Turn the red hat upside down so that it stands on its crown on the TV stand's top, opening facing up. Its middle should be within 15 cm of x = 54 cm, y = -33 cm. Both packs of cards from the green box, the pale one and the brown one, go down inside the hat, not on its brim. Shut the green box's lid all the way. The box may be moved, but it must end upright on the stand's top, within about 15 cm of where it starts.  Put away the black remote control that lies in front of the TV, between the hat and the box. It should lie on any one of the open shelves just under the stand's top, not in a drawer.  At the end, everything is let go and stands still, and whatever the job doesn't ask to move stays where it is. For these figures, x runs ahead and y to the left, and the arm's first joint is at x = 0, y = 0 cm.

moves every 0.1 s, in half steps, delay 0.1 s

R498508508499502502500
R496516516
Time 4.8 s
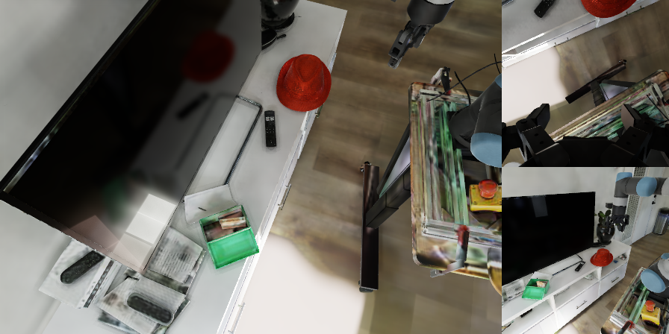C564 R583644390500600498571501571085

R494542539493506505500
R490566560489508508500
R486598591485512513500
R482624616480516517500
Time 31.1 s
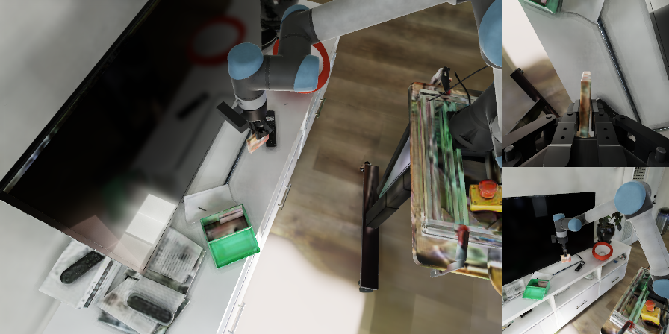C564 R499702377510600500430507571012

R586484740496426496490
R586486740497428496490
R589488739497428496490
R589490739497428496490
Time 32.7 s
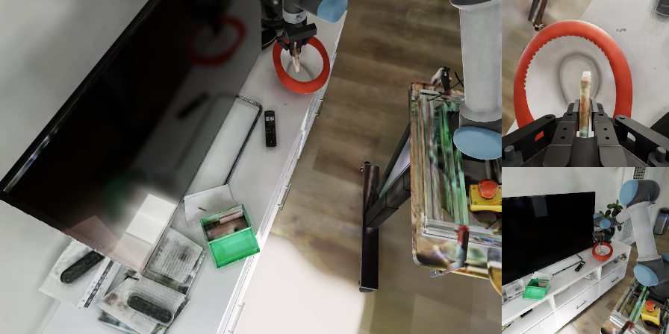C564 R533718469512599506404513476012

R502576505
R501554503
R501538503
R501524503
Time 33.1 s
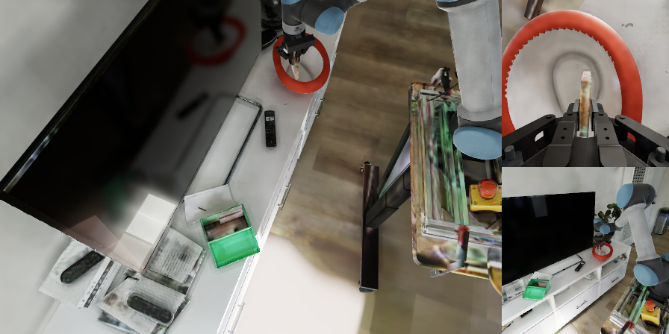C564 R534728470511599507404513475012

R500514504
R500506504
R500502504
R500500504500502500518
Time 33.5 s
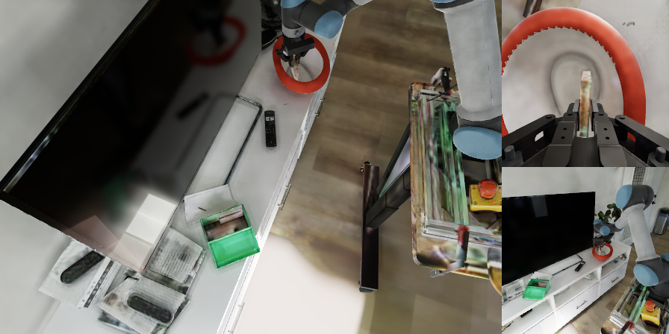C564 R534731470511599507404513475012

R500500504500502500518
R500500504500502500518
R498500504500500500518
R499498502500500500509
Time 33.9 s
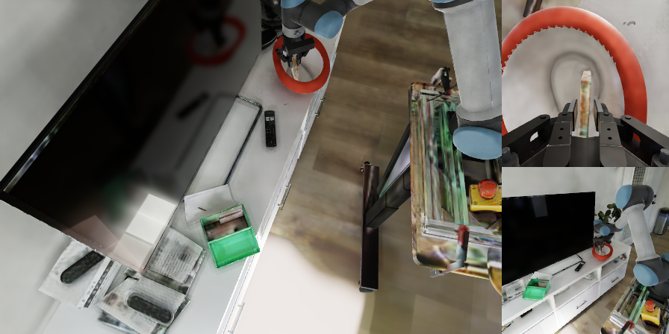C564 R534731470512599506404513476025

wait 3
R498486499
R496474498
R489448490
R485424481
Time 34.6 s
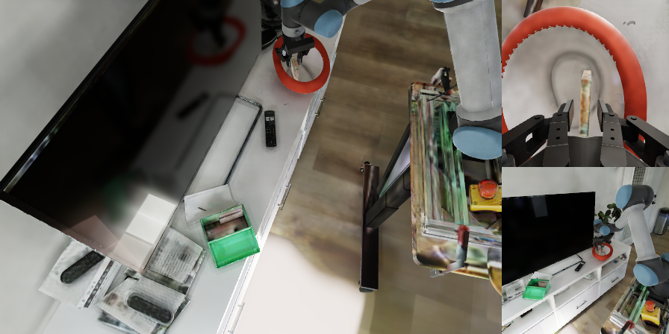C564 R534730470512599506404513476030

R466414443
R450412408501498498500
R429430364
R413448329499496497500
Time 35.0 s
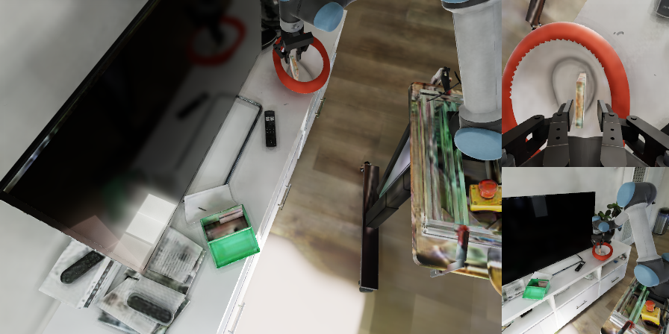C564 R531721465512599506404513476030

R404468307496496498506
R398484293496494498506
R397496285496494500540
R397504281496494500540
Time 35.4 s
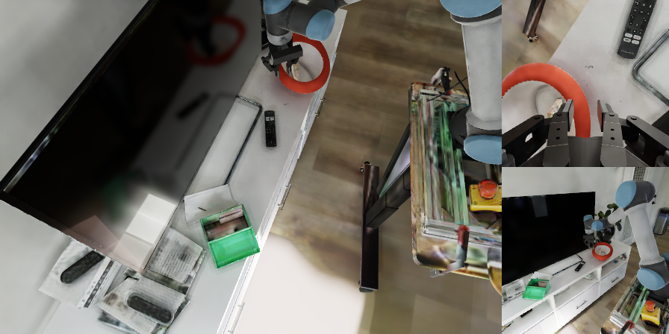C564 R520717444513599505405514474033

R398512279496494500540
R399518277497494501540
R400520278497494501534
R401522277497496501519
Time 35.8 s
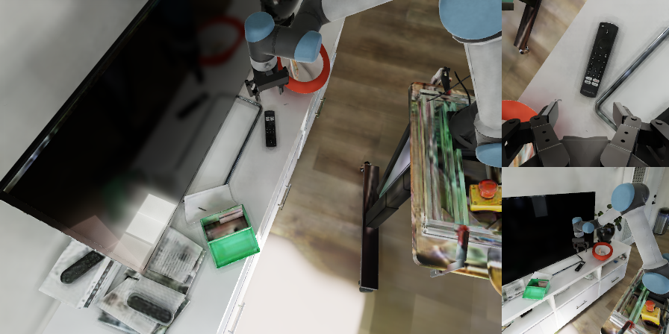C564 R507718418513599504405514471070

R401524277496496503510
R401526277496496503508
R403526277497494505500
R405528278497494505500
